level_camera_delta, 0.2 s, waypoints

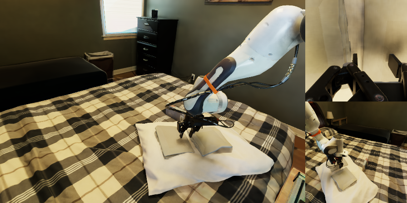R 215 585 630, -11 99 -4, -96 -11 -24, 54. Camera 744, 3 51 86, 100 -6 0

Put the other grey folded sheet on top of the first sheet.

R523443501501500501501
